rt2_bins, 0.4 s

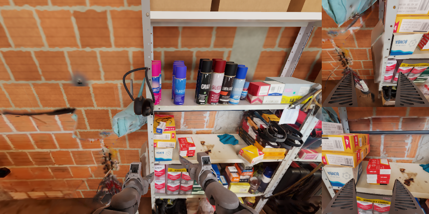R 419 -140 105, 92 11 -37, 11 -99 -1, 109. L 342 130 59, 78 0 -62, -1 -100 -1, 119. Base. Camera -110 26 685, 89 0 -45, 0 -100 0

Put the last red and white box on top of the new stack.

0 128 125 128 127 128 127 22 128 128 128 128 128 128 1 128 128 128
